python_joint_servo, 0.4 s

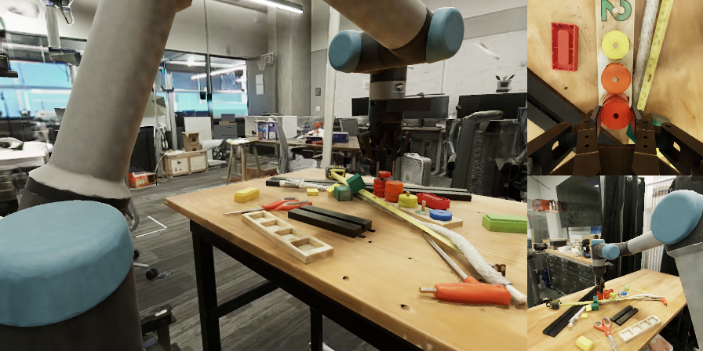R joints -187 -68 87 -109 -90 103, 640 55 81, 0 0 -100, -94 35 0, 33. Camera -15 -306 218, 62 76 -21, 77 -64 -2
arm.servo_j([-3.265, -1.189, 1.518, -1.898, -1.573, 1.800])
arm.gripper.move(0.033)

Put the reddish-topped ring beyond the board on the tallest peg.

arm.servo_j([-3.266, -1.183, 1.527, -1.912, -1.572, 1.800])
arm.gripper.move(0.000)
